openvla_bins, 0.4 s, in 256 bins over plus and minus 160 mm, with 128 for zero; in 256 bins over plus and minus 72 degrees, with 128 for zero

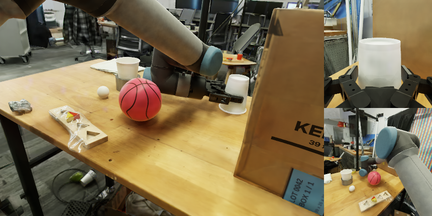R 240 -44 706, 99 17 -1, -8 43 -90, 77. Camera 312, 6 -89 -44

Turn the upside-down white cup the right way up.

128 130 129 128 128 128 230
